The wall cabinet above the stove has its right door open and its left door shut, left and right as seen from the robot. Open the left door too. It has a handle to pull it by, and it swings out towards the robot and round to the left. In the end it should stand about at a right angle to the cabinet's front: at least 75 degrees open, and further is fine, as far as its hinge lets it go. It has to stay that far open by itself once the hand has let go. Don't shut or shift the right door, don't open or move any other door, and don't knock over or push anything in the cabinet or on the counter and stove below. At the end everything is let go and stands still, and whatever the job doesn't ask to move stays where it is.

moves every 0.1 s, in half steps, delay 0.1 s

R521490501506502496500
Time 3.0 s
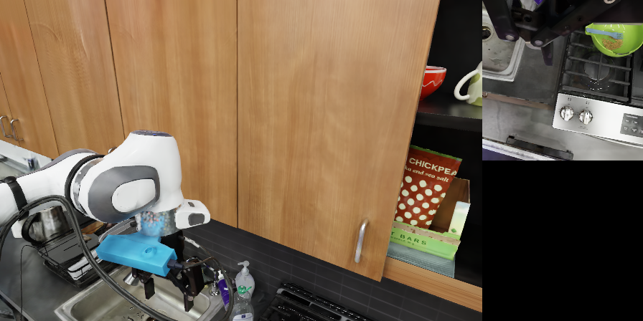C522 R464628371502599488409507541089e385575288

R542478500512506493500
R568466501519508487493
R589454498523510484493
R598446498526510482495
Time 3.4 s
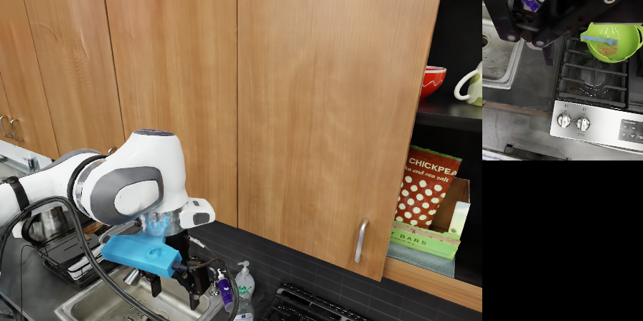C522 R472625372506600497411507545082e385576287

R579454497520508485500
R579456497520506485495
R584454500521506483495
R597452502522508482495
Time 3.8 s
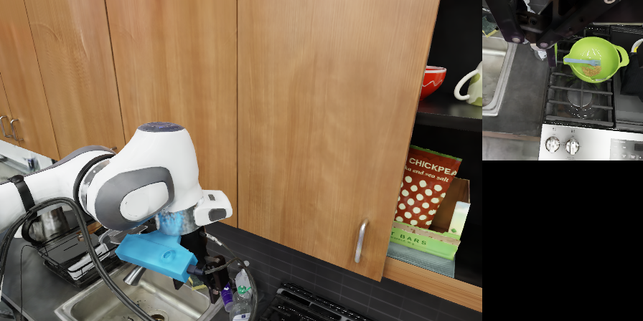C522 R481620372512599506414507550077e386576287

R580460500516506485500
R584460500516506485496
R589458504518506484500
R601454506522508482500
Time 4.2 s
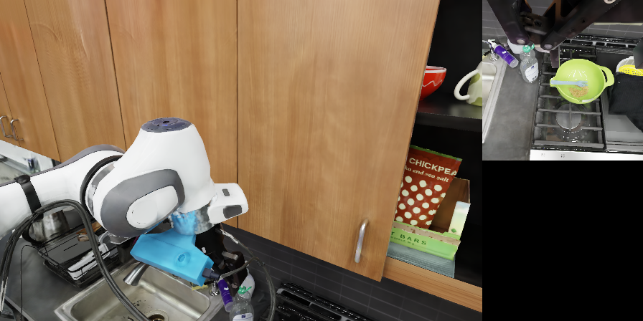C522 R491615372519597515417508555073e386575287

R583464502516506485500
R586464501516506485495
R590462505517506484500
R602458509521508483500
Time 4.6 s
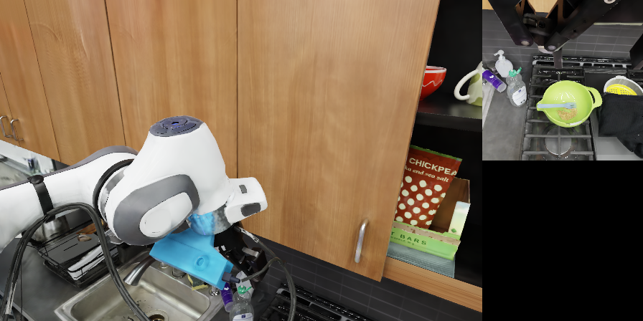C522 R504609373528593525420507560068e389574288

R584466505516506485500
R587468508518506486495
R591466514520506485495
R600464518523506484500
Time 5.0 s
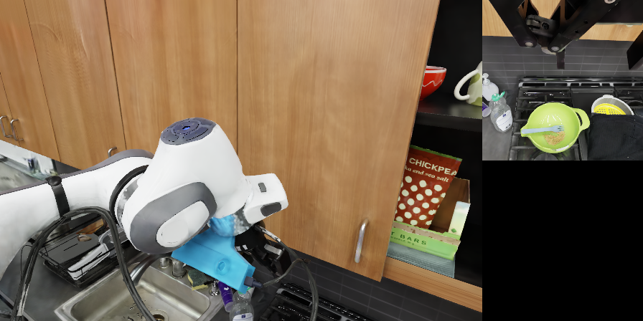C522 R514606374534589531424507564063e391572290

R580470518519504489500
R582474523519504487500
R587474530520504485500
R599472534524506483500
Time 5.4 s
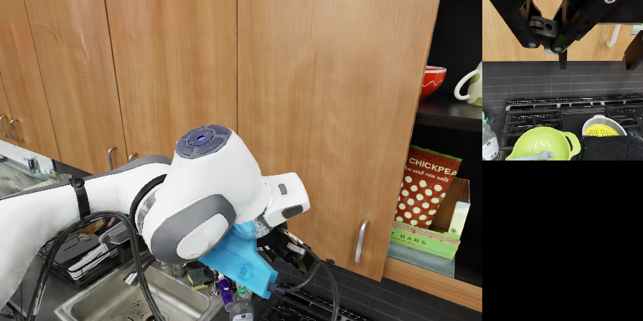C522 R526603376542583538427506568063e395570292

R580478527519504487500
R581484530519504487491
R577488534519504487491
R576490536519504487494
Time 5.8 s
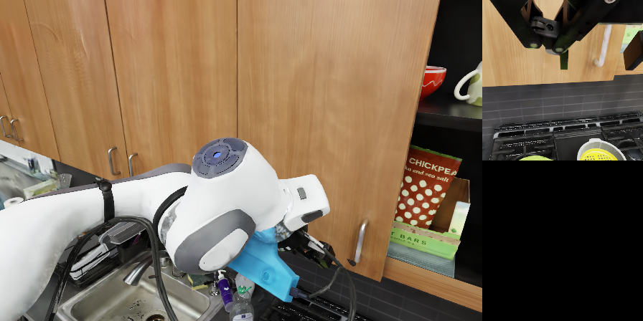C522 R536602379548576544430503572054e401568294

R570492533517504488500
R560494528512502488500
R551494524511502490500
R541494522509502491500
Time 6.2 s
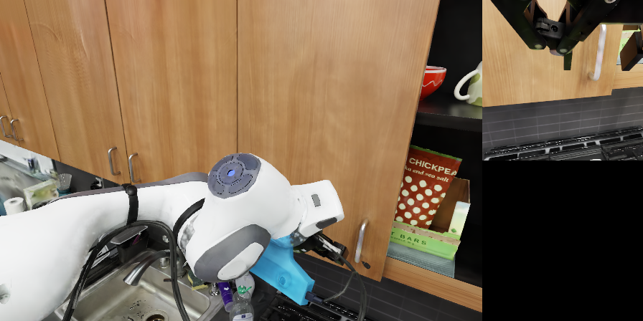C522 R545603383553570548433501574054e406566297

R535494519508500493500
R530494516508500493500
R528494516508500493500
R528494516506500492500
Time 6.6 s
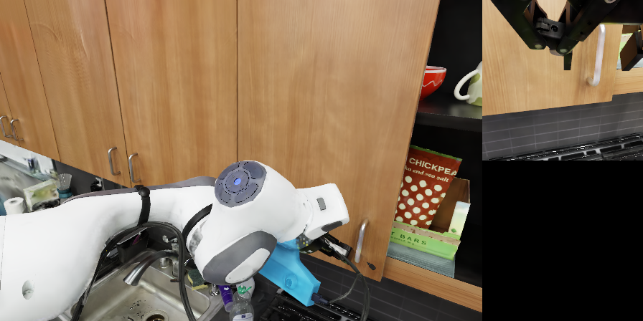C522 R548603385555568549434499575054e408566299

R526496515506500492500
R521496512505498494500
R516496508503498495500
R511494505
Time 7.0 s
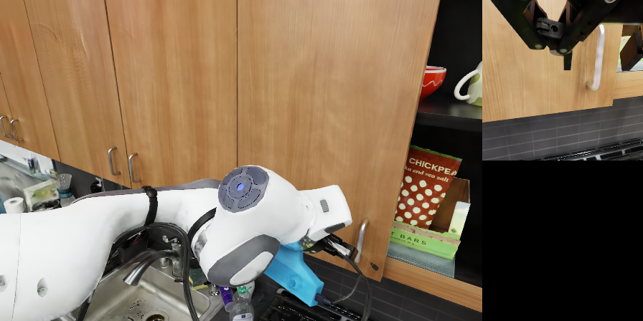C522 R550604387556566550434499575054e410565300

R509492504
R509490504
R509490504
R507492503
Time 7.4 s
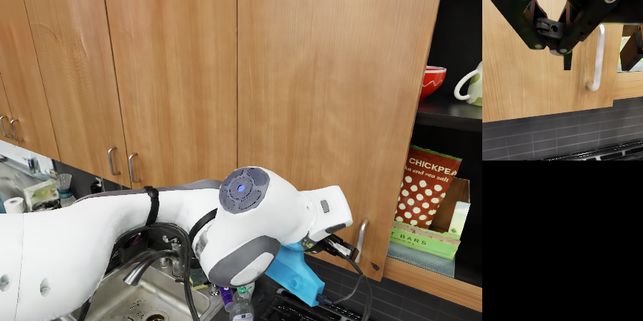C522 R550604387556566550434499575054e410565300

R506496501
R506496501
R504498500
hold
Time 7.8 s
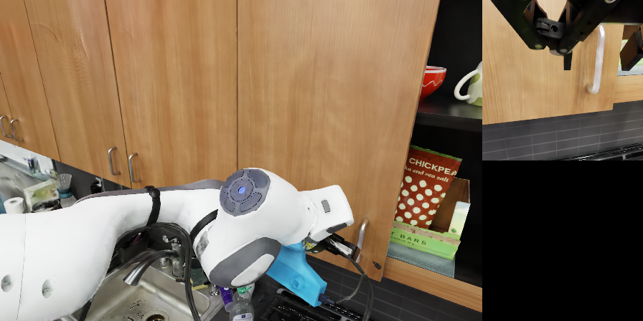C522 R551603387557565551433500575054e410565300

hold
hold
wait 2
R519510511
R540520523
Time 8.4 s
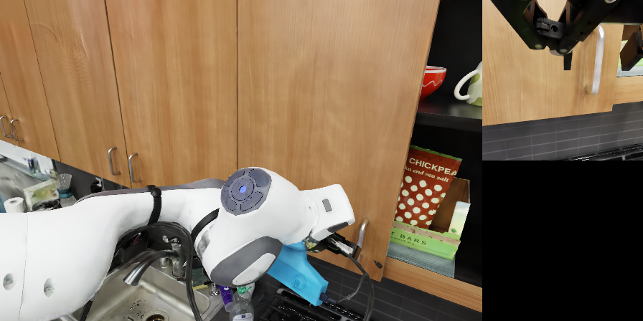C522 R551603387557565551433500575054e412565301

R540520523
R547522527498504499495
R545520526498504499495
R543516525
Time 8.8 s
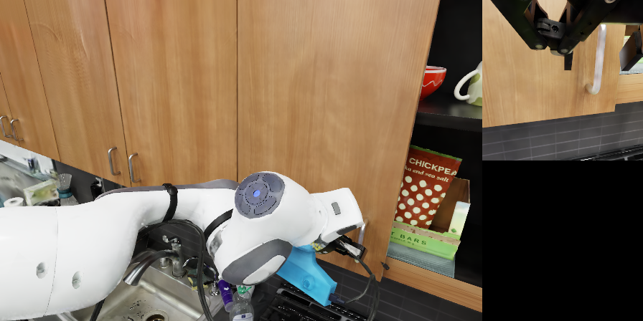C522 R557606391557565551434499575050e416564305

R541514522
R537510515
R530508512
R521506508
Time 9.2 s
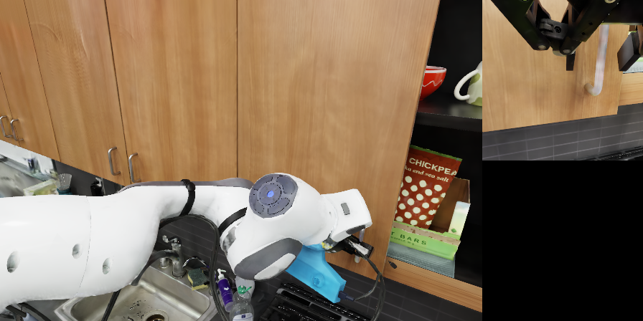C522 R562608394557565550434499575050e420563310

R519506507500502500495
R516506508500502500495
R514504507500502500490
R513504506500502500493
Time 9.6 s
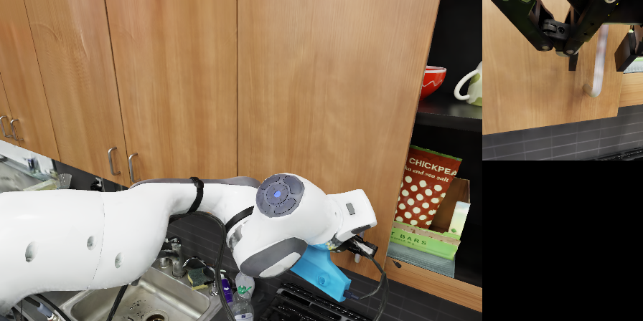C522 R564609395557565550435499576043e422563312

R512504503500502500481
R508504502500502500486
R506502501500500500465
R506502501500500500475
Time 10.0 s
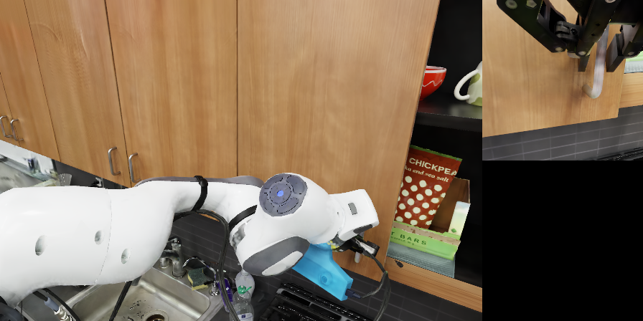C522 R565610396558565550435500576024e423563314

R504502500500500500476
R502502501500500500485
R500502504500500500490
R500502504500500500489
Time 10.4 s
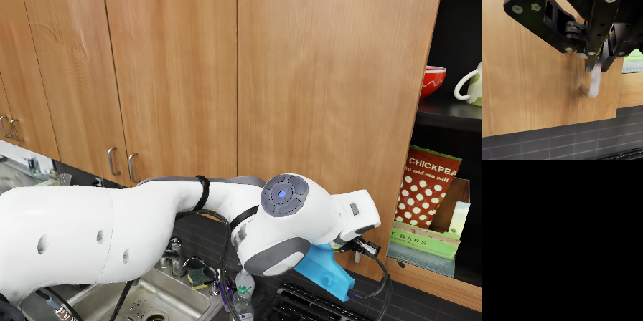C522 R566610395558565549435500576010e422562314

R500502504500500500489
R500502504
R500502504
R500502504
R489500490500506500490
R480500477500510500490
R460500454500520500490
R440500436500530500490
R441500439503526499490
R427500430504526500490
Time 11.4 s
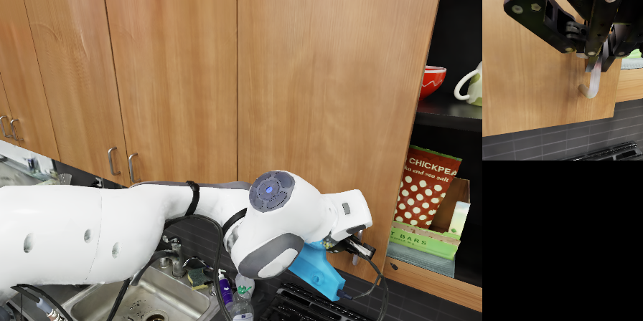C522 R563610391562566542443502582011e418562313

R417500427504528500490
R404500421504532500490
R415500433504528500490
R407500434504528500490
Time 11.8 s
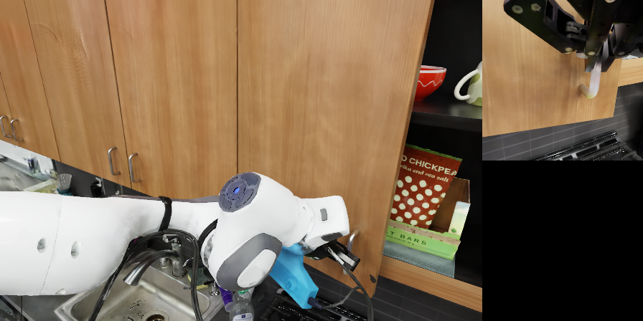C522 R555610383567566535454501589010e408562311

R402500436503530499490
R392500433503532499490
R405500444501526498490
R397500447500526500490
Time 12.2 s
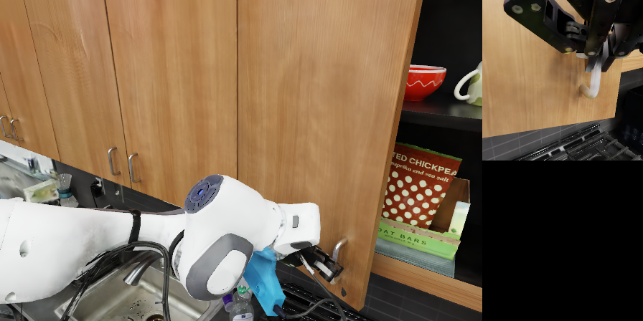C522 R546610376571565527465500594010e395564310

R389500450500528500490
R378500449498532499490
R394500458498526499490
R387500462499526497490
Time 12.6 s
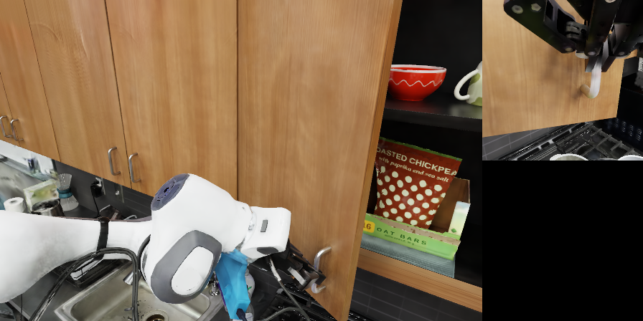C522 R534610370573566518477499597010e380569310

R385500468497528496490
R376500468497530496490
R394500476498524495490
R390500481496524494490
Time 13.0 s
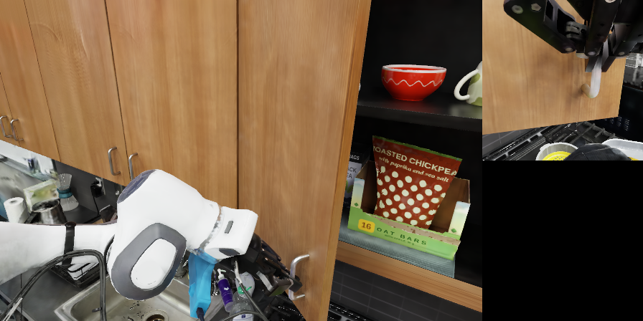C522 R522610366574567510488498599010e367576310

R387500486496526494490
R380500487498528495490
R400500492499522493490
R396500499499522493490
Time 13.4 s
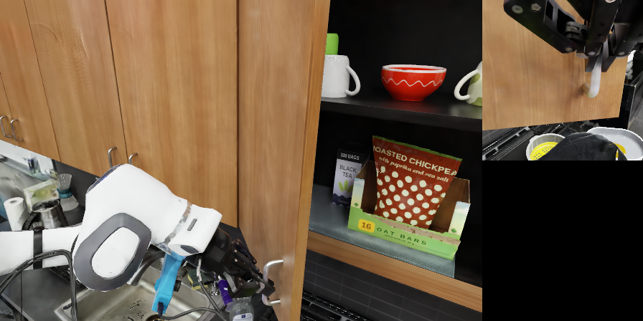C522 R509610364574567501499500600011e356585310

R394500505499522493490
R386500508499524493490
R405500508501520494490
R402500515502520492490
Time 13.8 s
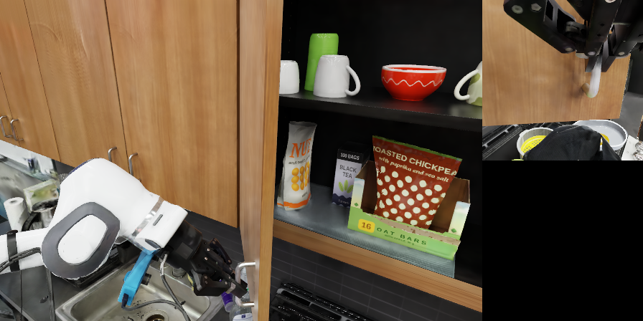C522 R497610363574567492510501600011e347595309

R400500519502520492490
R393500525502522492490
R412500522503518495490
R409500528503518495490
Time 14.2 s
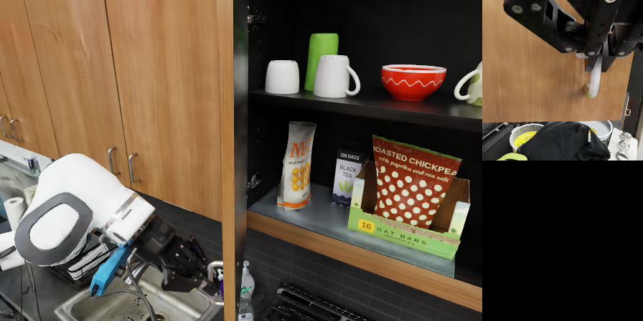C522 R484609365574566485518501598011e342604307

R409500532503518495490
R402502538502522496490
R420502533502518496490e492524489
R420502537502518496490e494516495
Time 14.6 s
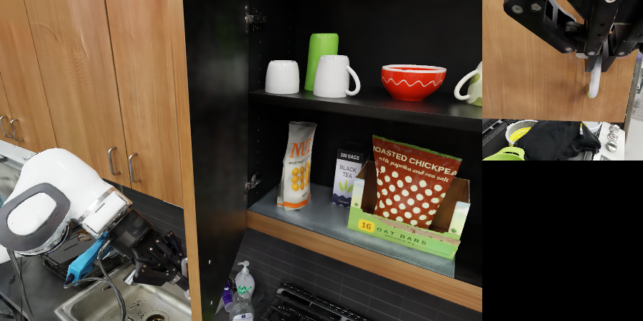C522 R472609369573566480526502597011e340609305

R420502542504518497490
R425502542504518497490
R428502545504520497490
R436502542502518496490
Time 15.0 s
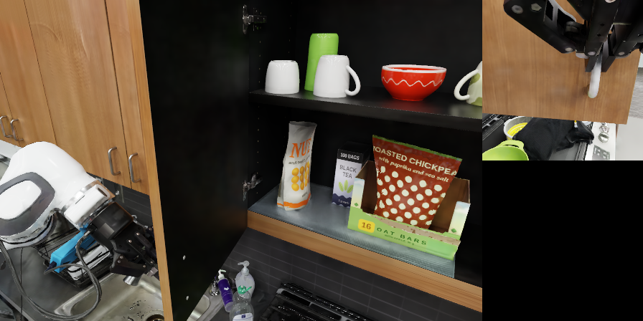C522 R461609374571566476531501595011e339611305

R446502539502518496490
R465502528502516496490
R474502523502516496490
R482502520502516496490
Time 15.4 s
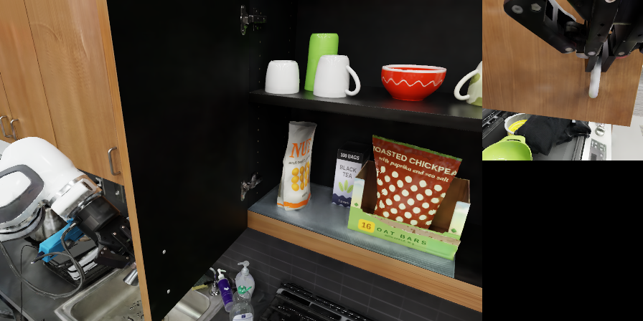C522 R455609378571565475533500594010e338612306

R485502517501516498490
R486502516501516498490e500484529
R490502513501516498490
R490502513499516497490
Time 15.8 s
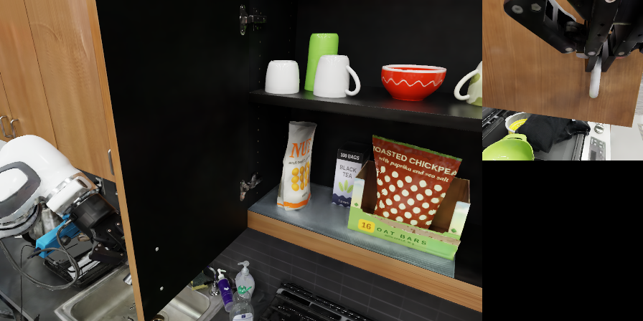C522 R452609380571565473535500594010e338611307

R490502513499516497490
R490502513499516497490
R495502511499514497490
R499502506499514497490
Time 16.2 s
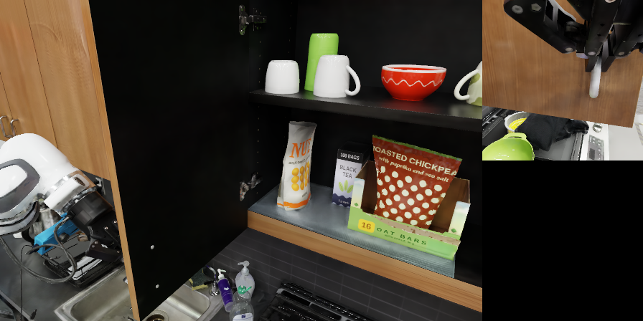C522 R450609382570565472537500593010e338611308

R503502504501512498490
R504502502501512498490
R506502501501512498490
R506502501499512497490
R507502499499512497490
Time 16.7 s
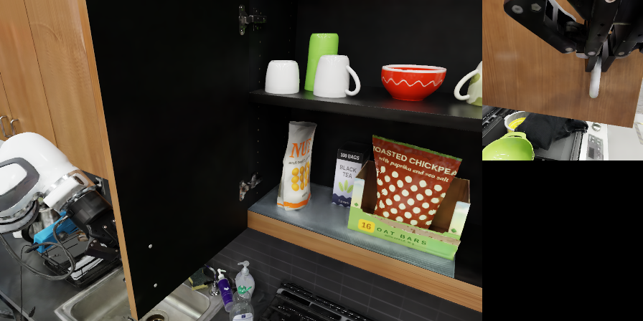C522 R449609383570565471538500593010e338610309

R510502498499510497490
R511502496501508498490
R511502496501508498490
R504500500501504498540
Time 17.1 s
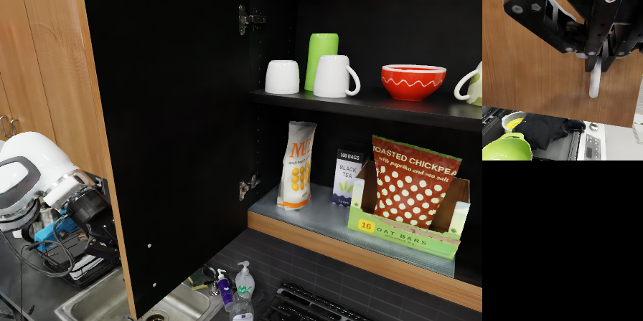C522 R449609383570565470539501592011e338610310

R497498501500500500540
R497498501500500500540
R496498498500500500531
R495498496500502500522
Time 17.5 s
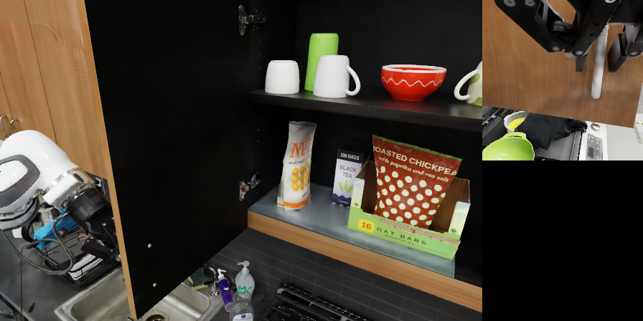C522 R448608384570565472538500593043e338610310

R494496495498502499513
R479484499
R465472503
R448460506
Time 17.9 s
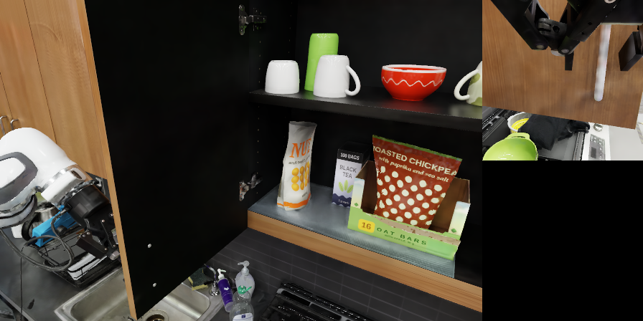C522 R446606386571565473537499593052e339609310

R440452509
R443454508497506501500
R450458507497506501500
R465470503496508503500
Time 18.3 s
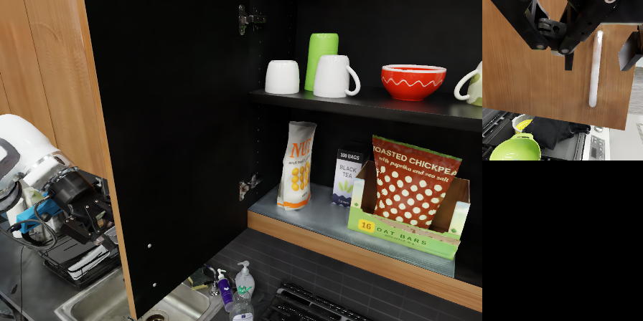C522 R437598389571565474535499594052e339608311

R477480498496508503500
R487492494496508503500
R494498490497508501500
R495502487497506501500
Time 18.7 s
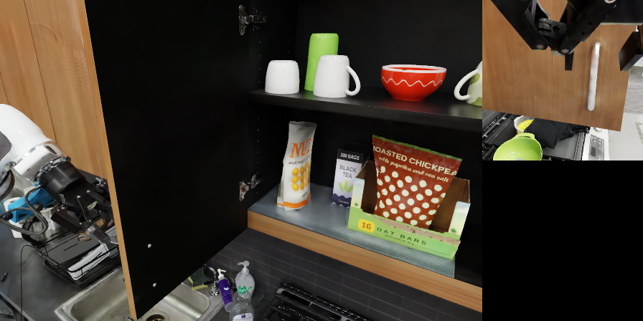C522 R435596391571565474536499593052e339607312

R496504485497506501500
R497506483496506500500
R497506483496506500500
R498504486497506501500
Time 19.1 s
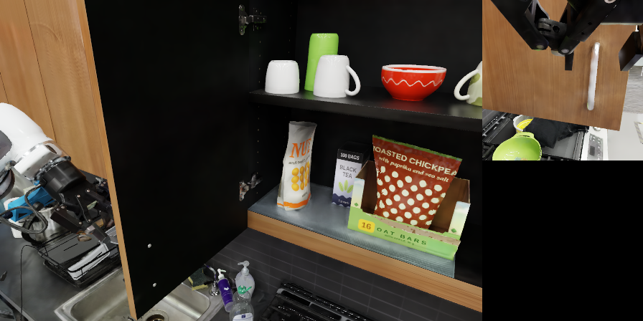C522 R434596390570566473537500593052e339606313

R501502489
R502498492
R503498495
R502496496
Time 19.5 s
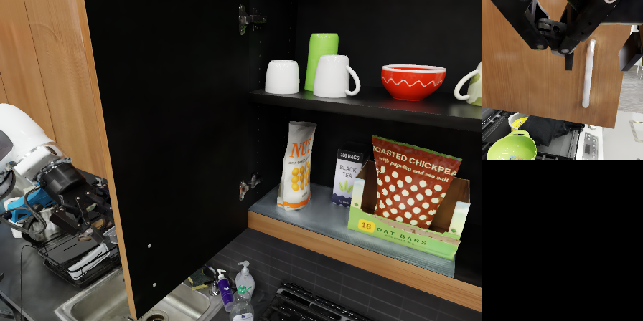C522 R435597389569566471538501592052e339606313

R499496497
R499496497
R499496497
hold
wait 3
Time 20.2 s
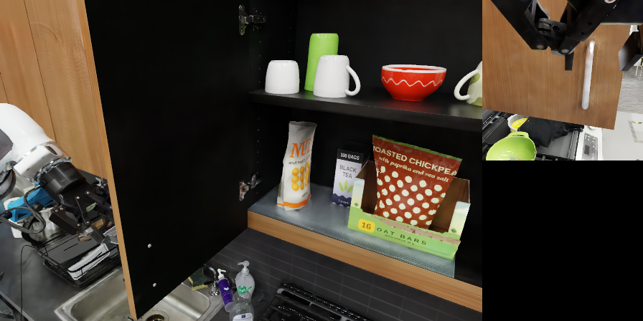C522 R434596389569566471539501592052e339606313

hold
hold
hold
hold
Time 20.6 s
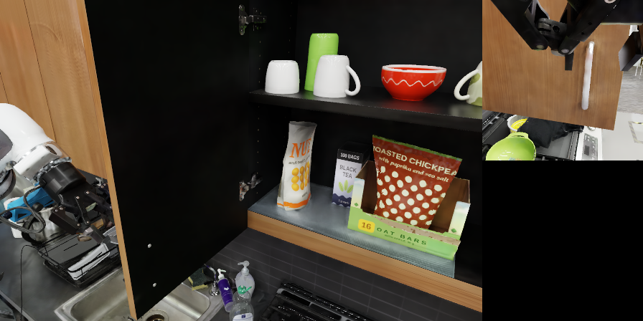C522 R434596389569566471539500592052e339607313

hold
hold
hold
hold
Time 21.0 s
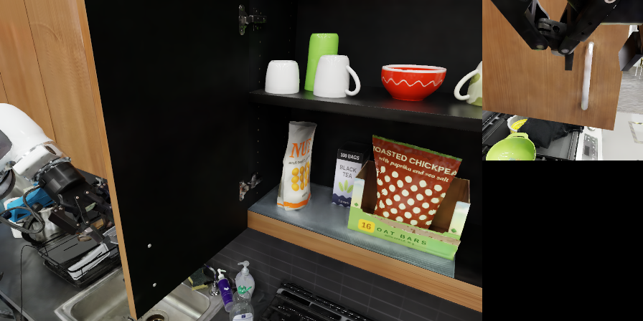C522 R434596389570566471539500592052e339607313

hold
hold
hold
hold
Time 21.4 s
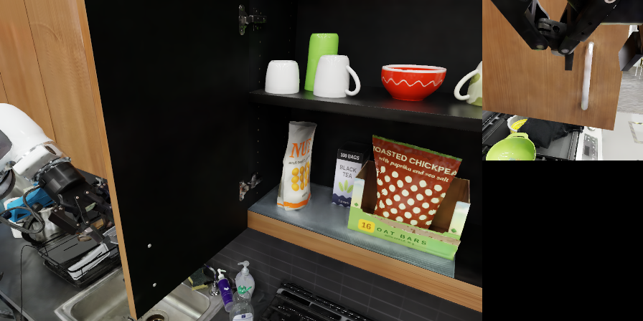C522 R434596389570566471539500592052e339607313

done
